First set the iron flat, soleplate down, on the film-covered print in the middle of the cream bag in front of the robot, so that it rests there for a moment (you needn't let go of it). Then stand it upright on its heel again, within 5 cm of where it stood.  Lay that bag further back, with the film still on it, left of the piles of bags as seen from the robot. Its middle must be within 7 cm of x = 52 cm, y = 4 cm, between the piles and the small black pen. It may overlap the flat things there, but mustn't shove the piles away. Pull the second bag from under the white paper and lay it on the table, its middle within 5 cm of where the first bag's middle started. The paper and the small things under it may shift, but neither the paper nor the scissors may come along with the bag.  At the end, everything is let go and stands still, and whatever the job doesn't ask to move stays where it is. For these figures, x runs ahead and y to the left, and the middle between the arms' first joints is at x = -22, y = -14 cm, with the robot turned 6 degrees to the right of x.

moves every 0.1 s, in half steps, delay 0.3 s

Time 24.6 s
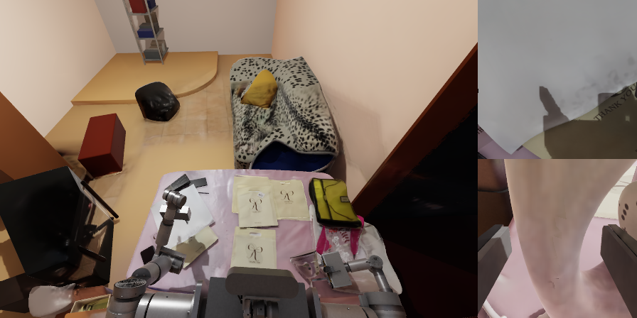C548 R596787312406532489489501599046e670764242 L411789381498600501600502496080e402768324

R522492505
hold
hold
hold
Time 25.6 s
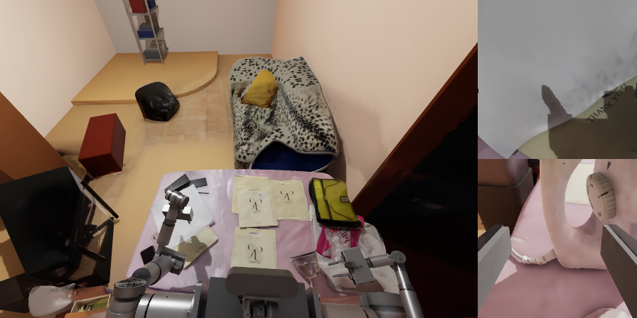C548 R612781315406533490490500599046e676759244 L420790382499600503599501484080e406768325

L717504449504578488500e580502500
L724496426506580487500e585498497
L716490405508580486500e585496493
L702484390509578485500e583494489
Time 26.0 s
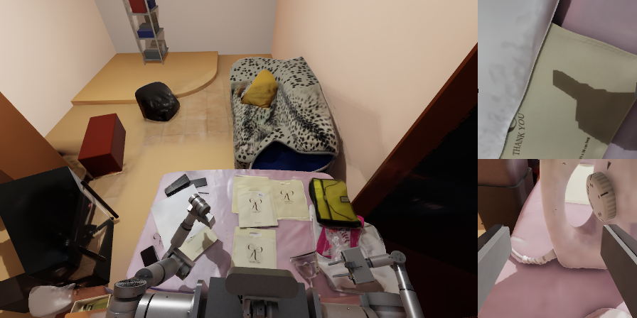C548 R612781315406533490490500599046e676759244 L460792376507600504577497437080e419768325

L681478382508574486500e580492489
L650476385507564489500e571488489
L618476397507552489500e556490489
L582480419506538491500e541492491
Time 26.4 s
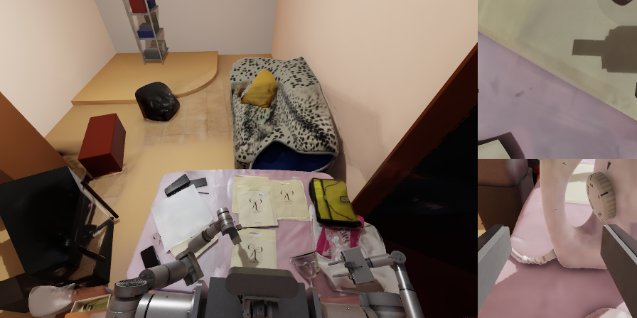C548 R612781315406533490490500599046e676759244 L502790355519598503529497404080e435767324

L549488449504522495500e526494493
L518496480502508499500e511498498
L504500495
hold
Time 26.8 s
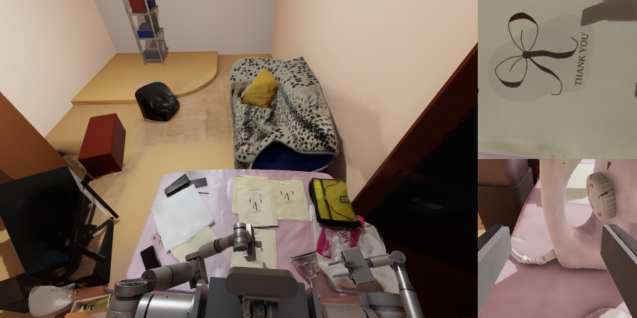C548 R612781315406533490490500599046e676759244 L522786338526597500500501400080e445765322

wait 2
L506526494e498516478
L515584482499500498500e497550429
L515628460497502499500e493570389
L507612454e495556400
